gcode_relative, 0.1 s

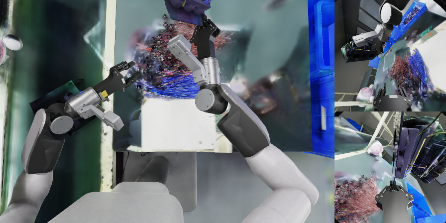R 567 -189 259, 98 6 -18, 15 -77 62, 3. L 428 31 205, 61 -71 -34, -57 -11 -81, 38. Camera 255 -118 848, 6 6 -100, 1 -100 -6

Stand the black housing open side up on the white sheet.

T1 G91 G1 X0.8 Y6.4 Z-8.7 A-4.4 B1.7 C2.0 S0.0
T2 G91 G1 X0.0 Y0.0 Z0.0 A0.0 B0.0 C0.0 S37.3
